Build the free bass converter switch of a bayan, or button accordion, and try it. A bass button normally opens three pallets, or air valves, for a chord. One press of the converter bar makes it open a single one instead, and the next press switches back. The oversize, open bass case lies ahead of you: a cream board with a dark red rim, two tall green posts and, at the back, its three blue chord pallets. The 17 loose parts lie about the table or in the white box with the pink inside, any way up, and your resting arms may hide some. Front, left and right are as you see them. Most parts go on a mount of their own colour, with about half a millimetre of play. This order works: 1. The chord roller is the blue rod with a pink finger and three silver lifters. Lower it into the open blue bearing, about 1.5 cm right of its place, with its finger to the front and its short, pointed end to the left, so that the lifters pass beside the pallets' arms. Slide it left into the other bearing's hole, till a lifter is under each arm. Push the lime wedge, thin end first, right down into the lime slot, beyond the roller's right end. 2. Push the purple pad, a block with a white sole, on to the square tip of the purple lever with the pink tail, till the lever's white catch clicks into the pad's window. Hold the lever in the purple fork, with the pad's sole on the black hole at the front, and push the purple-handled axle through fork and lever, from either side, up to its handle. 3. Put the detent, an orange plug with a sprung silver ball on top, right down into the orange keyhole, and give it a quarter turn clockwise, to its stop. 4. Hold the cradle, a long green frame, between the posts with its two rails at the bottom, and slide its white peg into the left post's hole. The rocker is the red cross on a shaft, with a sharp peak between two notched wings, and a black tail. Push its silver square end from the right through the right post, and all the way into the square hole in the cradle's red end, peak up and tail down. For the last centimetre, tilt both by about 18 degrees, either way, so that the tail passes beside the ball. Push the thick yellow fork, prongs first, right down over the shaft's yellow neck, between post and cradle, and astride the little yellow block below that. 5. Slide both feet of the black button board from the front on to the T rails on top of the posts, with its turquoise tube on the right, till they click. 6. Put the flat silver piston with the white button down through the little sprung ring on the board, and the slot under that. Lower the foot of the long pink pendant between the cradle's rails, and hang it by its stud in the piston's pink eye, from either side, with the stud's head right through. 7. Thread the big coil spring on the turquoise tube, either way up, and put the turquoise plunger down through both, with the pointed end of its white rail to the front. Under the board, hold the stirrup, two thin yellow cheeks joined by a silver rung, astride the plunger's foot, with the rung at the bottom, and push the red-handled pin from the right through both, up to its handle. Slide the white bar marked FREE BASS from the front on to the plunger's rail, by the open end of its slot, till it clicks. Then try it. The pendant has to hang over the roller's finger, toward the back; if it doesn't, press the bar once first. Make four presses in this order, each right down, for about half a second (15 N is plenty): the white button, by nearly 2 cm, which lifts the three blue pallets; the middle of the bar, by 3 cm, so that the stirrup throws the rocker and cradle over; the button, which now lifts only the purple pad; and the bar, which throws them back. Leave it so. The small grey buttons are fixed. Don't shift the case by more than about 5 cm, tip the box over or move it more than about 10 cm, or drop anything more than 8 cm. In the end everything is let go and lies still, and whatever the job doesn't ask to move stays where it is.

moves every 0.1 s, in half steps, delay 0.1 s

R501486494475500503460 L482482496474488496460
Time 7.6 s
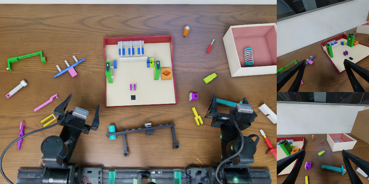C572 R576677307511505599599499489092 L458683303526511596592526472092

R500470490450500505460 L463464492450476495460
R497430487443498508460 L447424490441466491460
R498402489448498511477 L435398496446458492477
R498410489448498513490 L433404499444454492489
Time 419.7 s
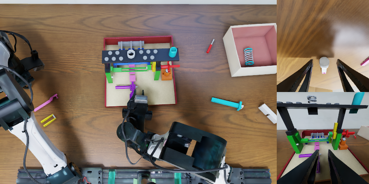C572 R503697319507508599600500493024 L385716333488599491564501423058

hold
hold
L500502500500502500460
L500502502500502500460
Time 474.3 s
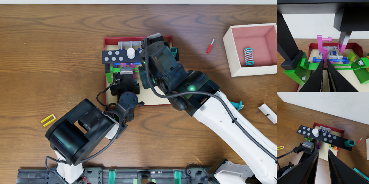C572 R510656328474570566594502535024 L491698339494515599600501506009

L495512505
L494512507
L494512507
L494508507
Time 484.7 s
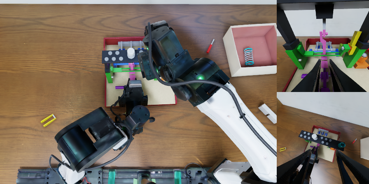C572 R514645331477571567595501532062 L498700329494516599600502506021

R534508549493502494500
R533510544495500497500
R540510544495500497500
R552514552495502497500
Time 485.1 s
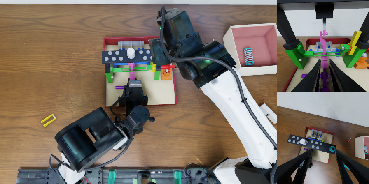C572 R522646340483574566597499526062 L498700329494516599600502506021

R536514541
R536516539495498497500
R542516542496500499500
R557520549497502497500
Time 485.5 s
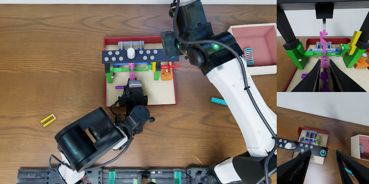C572 R531650346488576564598498522062 L498700329494516599600502506021

R561524550496502499500
R559524546496502499500
R549522539
R549524536496500499500
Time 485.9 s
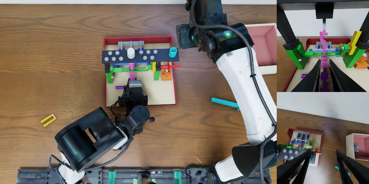C572 R543654354493578562599497516062 L498700329494516599600502506021

R556528535494500499500
R550528532
R554526533496500501500
R557524529498500502500
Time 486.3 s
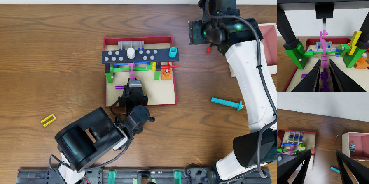C572 R554659358496580560599496512062 L498700329494516599600502506021

R565530531498500502500
R570534528496500501500
R569542521493500503500
R569546519491500502500
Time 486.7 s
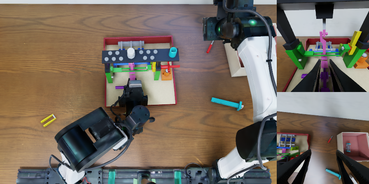C572 R566662362499580560600496507062 L498700329494516599600502506021

R548538515493498503500
R549542511493498503500
R555540512495498503500
R570548509493500503500
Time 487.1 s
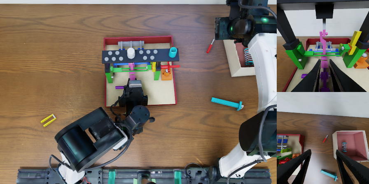C572 R577666364501581558600497504063 L498700329494516599600502506021

R552548505491500502500
R549552501491498504500
R553552500493498505500
R568556499493500505500
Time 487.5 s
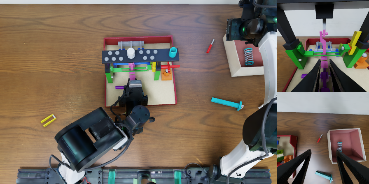C572 R588670365503582557600497500063 L498700329494516599600502506021

R552552497493500505500
R548552496493498505500
R550554495494498507500
R565560492494500507500
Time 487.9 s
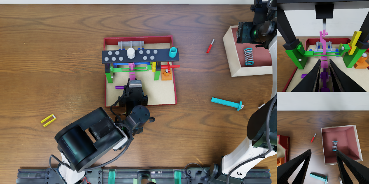C572 R599675365504583556600497496063 L498700329494516599600502506021

R547554490492498507500
R541556489494498507500
R543560491497498505500
R548564486494498507500
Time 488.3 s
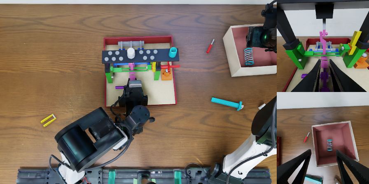C572 R609681364505583555600498493063 L498700329494516599600502506021

R549578482492500507500
R542586485494498507500
R523568489494496507500
R507568489494494507500
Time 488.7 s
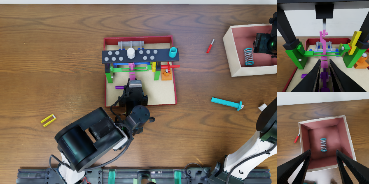C572 R619689362507584554599499490063 L498700329494516599600502506021

R499564494497494505500
R493574496497494505500
R488578497494494507500
R486568499494494507500
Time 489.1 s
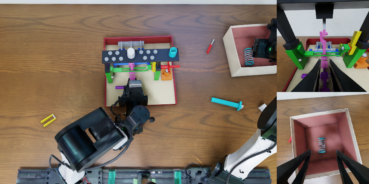C572 R620697362506584554600499490063 L498700329494516599600502506021

R487558503494494507500
R488548508497494505500
R488544510497494505500
R486540507497494505500
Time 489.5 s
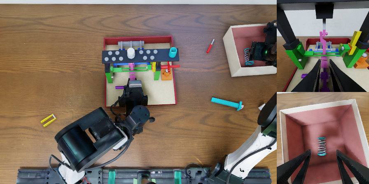C572 R621703362506584554600500490063 L498700329494516599600502506021

R486538507497496505500
R488536510499496504500
R488536510499496504500
R487536505497496505500
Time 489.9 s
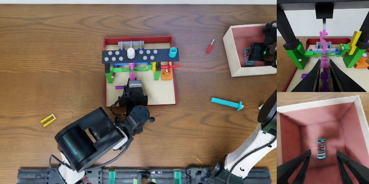C572 R621706364506584554600499490063 L498700329494516599600502506021

R484534500495496505500
R484528500497496505500
R485522501497496505500
R484522500497496505500
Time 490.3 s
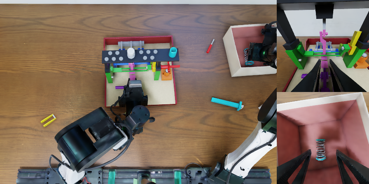C572 R621707364506584554600499490063 L498700329494516599600502506021

R484522500497496505500
R484522500497496505500
R484520500497496505500
R487512501
